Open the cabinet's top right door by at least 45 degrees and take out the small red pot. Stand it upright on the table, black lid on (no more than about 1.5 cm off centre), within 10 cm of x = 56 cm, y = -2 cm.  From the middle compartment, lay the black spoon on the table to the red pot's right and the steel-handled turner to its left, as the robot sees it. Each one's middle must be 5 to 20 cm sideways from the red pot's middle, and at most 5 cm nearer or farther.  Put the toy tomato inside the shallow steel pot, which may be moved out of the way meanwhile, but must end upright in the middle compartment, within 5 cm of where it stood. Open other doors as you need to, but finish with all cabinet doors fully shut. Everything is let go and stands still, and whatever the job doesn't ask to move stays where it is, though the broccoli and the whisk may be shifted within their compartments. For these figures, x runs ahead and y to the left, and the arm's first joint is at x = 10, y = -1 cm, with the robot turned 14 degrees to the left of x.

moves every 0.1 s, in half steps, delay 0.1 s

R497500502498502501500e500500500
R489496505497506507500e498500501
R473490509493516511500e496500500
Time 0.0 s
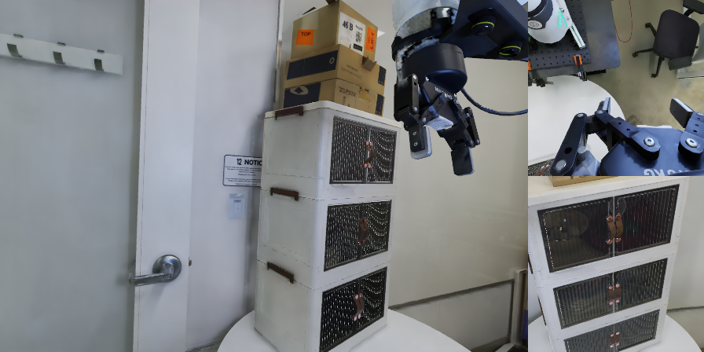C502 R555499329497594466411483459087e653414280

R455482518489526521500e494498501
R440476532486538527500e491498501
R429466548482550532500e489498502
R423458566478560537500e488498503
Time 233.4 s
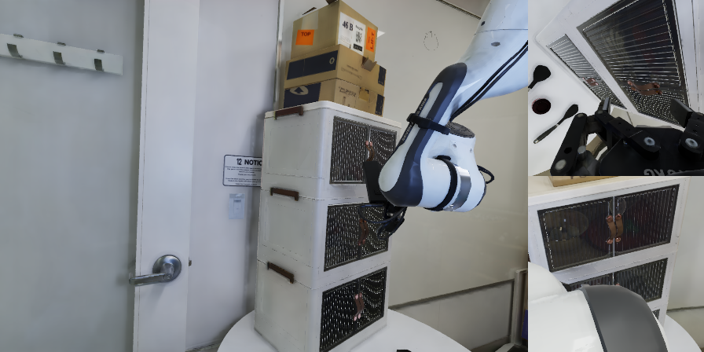C502 R585535439491570571509430570087e611421327

R500502504
R499504503
R499504503
R499502503
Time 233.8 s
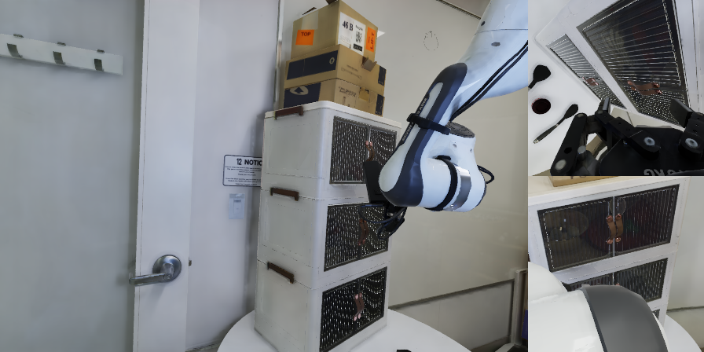C502 R585535439491570571509430570087e611421327

R499502503
hold
hold
hold
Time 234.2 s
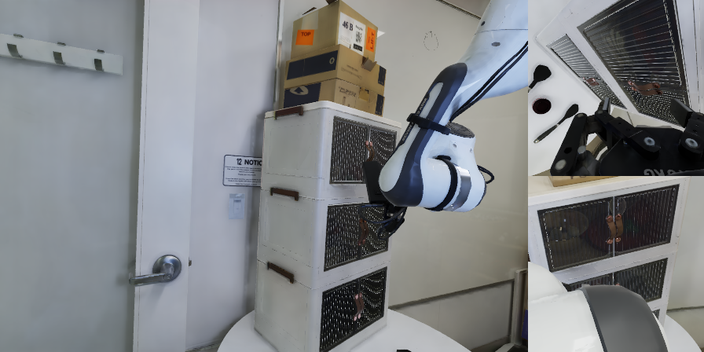C502 R585536439491570571509430571087e611421327

hold
R500502504
R500502504
hold
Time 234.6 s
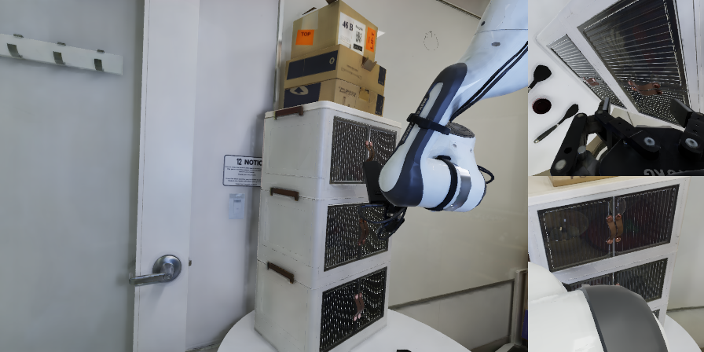C502 R585536439491570571509430571087e611421327

done
